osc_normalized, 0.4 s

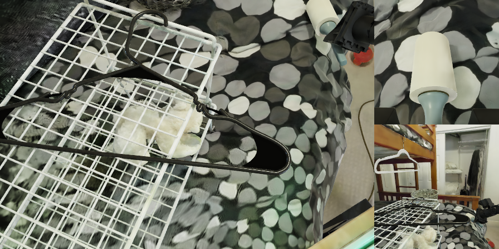R 517 -78 386, 73 -17 -66, -53 -75 -39, 20. Camera 209 503 1074, 37 -20 -91, -48 -88 0

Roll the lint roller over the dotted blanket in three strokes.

[0.228, 0.238, 0.093, -0.005, -0.109, -0.002, 1.00]
